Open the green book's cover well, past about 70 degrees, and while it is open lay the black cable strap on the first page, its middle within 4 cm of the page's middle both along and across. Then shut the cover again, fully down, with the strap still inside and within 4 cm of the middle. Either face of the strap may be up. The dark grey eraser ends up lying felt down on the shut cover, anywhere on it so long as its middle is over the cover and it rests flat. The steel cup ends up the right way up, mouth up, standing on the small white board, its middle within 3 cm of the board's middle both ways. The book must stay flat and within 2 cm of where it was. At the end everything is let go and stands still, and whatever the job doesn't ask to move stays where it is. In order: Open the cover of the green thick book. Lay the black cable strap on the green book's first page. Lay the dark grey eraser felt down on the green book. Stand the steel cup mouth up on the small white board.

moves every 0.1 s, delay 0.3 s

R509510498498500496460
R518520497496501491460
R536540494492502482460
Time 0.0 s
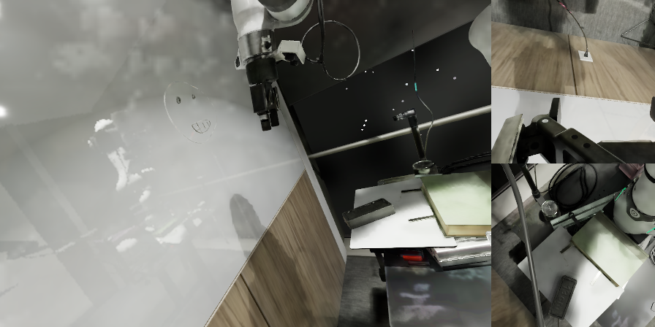C511 R515513380476597503463493407088e642432336

R549555493489503474460
R558565493487504470464
R561569494486504467474
R562570494486504466483
R563570494487504466492
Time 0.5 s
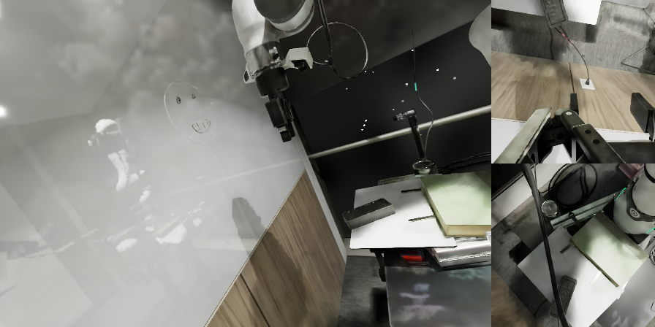C511 R528528377497600493461493408047e638432338

R563570494487504466500
R563569494487503465500
R562568494487503465500
R561568494487503465500
R554565494489503470500
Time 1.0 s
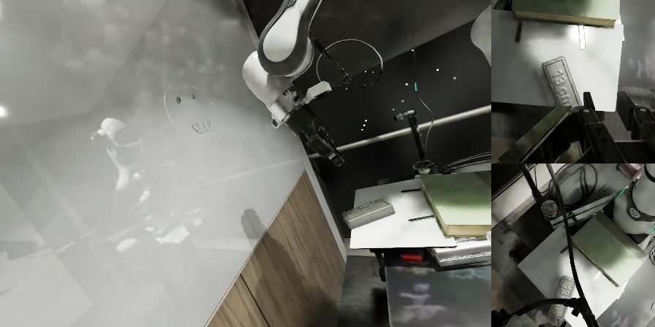C511 R552555373536590475455494411030e621433347

R547561495491503474500
R535555495495502482500
R525551495498501489500
R514540498500501495500
R508530499
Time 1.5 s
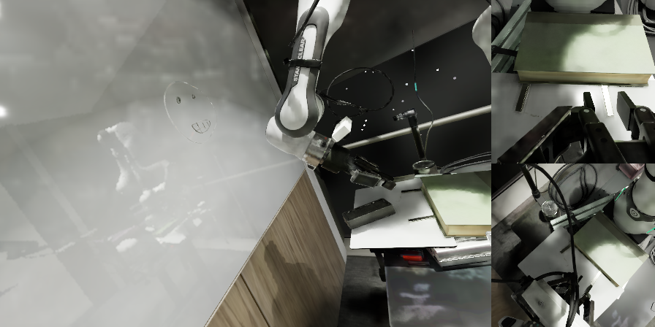C511 R574580368564567462451497413030e601440359

R504517502
R502508504
R500502504
R500500505
R500500505
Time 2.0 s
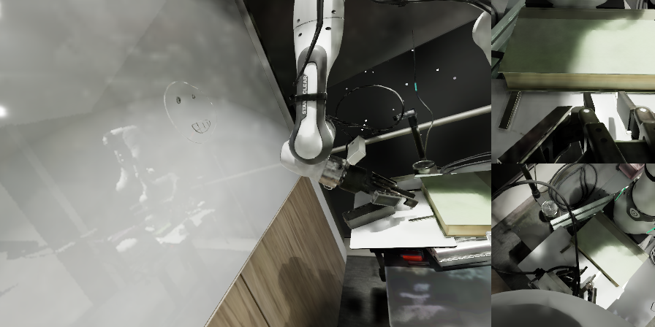C511 R578591366567563460450498413030e592447364

R500500505
R500500504
R501499503
R501499502
R501498501
hold
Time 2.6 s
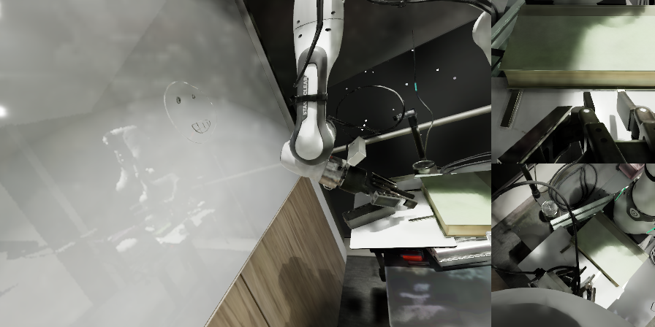C511 R578591367566564461450499414030e592447365

hold
hold
hold
hold
hold
hold
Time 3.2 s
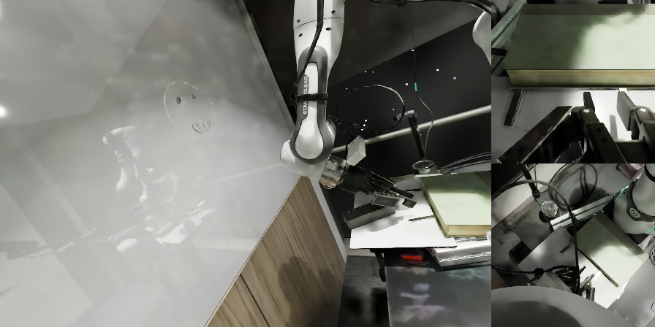C511 R578591368566564461450500414030e592447364

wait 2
R505506498
R512512495
R516515493
R519516492500501499500
R517512493
R514509494
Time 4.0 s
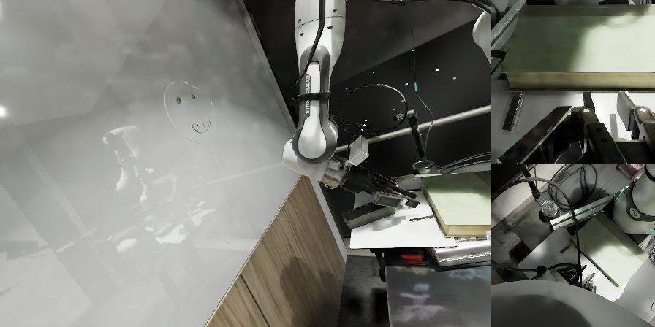C511 R580593366566565461450500414030e592446364

R509501496
R505494497
R505484497
R508476495
R516464490
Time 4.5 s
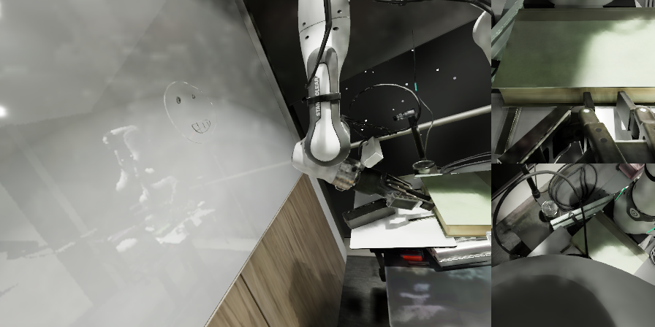C511 R585595364566564461449500414030e594445364

R523453486
R533444479
R539440475
R545444471
R549449467
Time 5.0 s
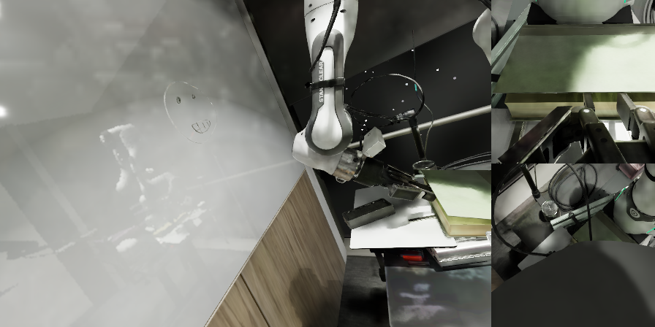C511 R589586362566564461449500414030e603440359

R548461467
R546471467
R536481471
R528486475
R516490482
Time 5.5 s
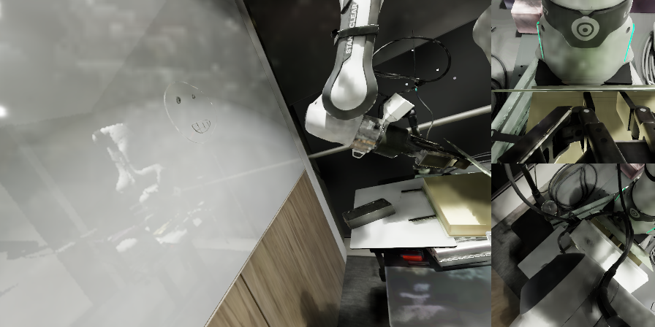C511 R606571354567564462450501414030e624432347

R506491486
R500492490
R497492491
R496492492
R496493492
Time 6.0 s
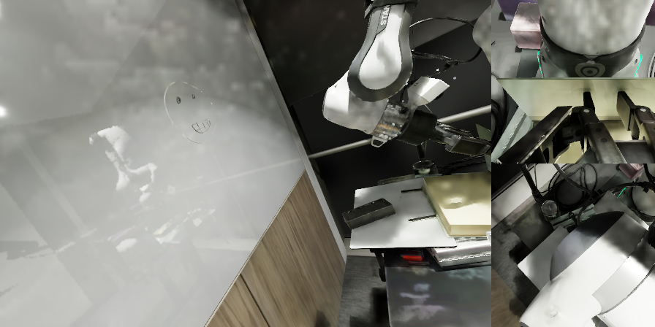C511 R614569350566565463450501414030e636431340

R496493494
R496495496
R496496499
R497498501
R498499501
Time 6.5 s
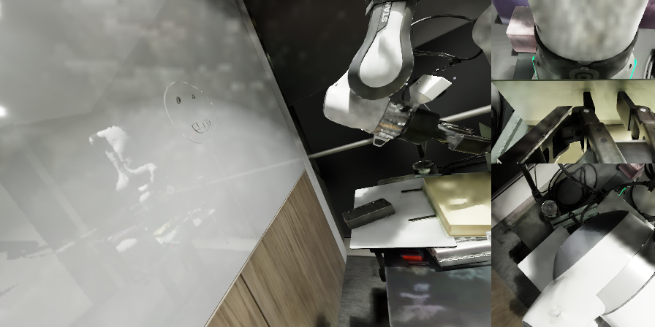C511 R614568348566564461449500414030e637431339

hold
hold
hold
hold
R492502508502508500500
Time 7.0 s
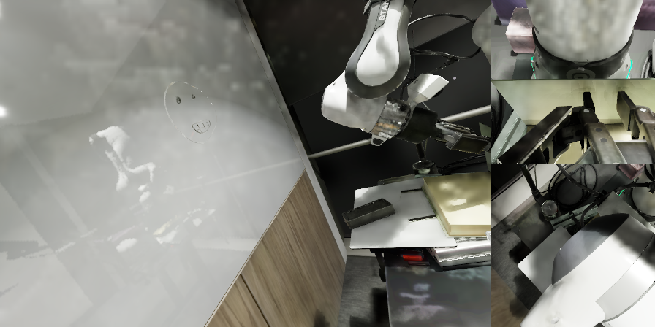C511 R613567348566564461449500414030e637431339

R484503515504516501500
R478506529508531502500
R475509540510542503500
R486513546512550504500
R498515548513553504500
R510516547514554504500
R516515545516554504500
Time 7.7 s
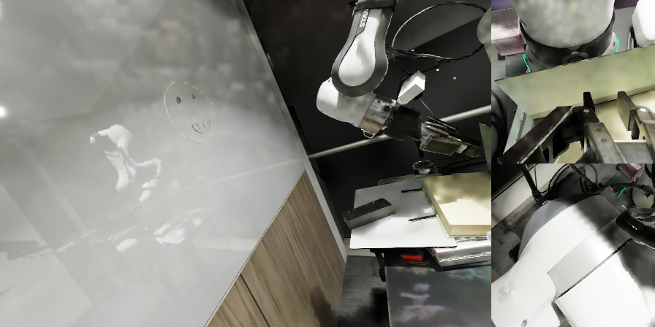C511 R606567356549570447423507437030e638431340

R519514543517554505500
R521513541518554505500
R523519541518552504500
R523525542518551504500
R522537537515541503500
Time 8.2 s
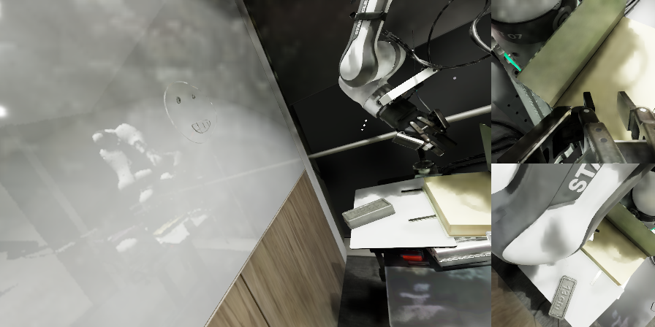C511 R610571374506580440400509502030e643432339

R521547531512532502500
R519555523507520501500
R520561518504511499500
R521554513501504498500
R521546510500500496500
